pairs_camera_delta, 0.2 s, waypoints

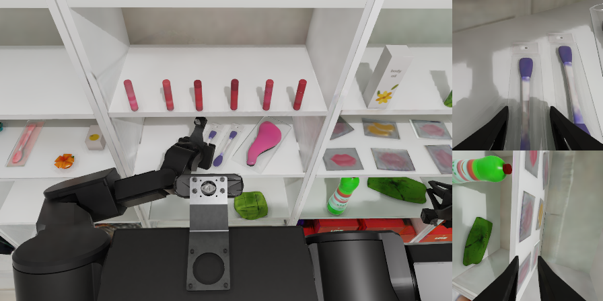R 525 95 787, -21 -44 87, -7 -88 -47, 21. L -63 -6 926, 28 -17 95, 93 28 -23, 47. Camera 715, 1 -65 -76

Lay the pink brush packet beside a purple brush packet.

R: position x=+0 y=+0 z=+0 rotation rx=+0.2 ry=+0.0 rz=-0.2 grip=+1 | L: position x=-7 y=-2 z=-32 rotation rx=-0.5 ry=+0.0 rz=+0.2 grip=+1
